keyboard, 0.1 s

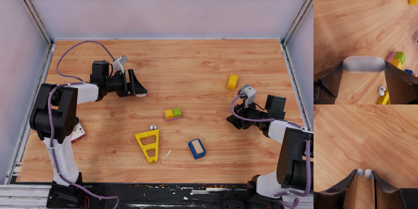R 271 902 467, -58 54 61, 77 12 62, 26. L -96 888 584, 76 49 42, 63 -70 -34, 68. Camera 943, -2 86 50, 100 3 0

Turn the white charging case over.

R> f5 s2 i1 j1 x26 L> a3 s3 i9 e3 j1 x41
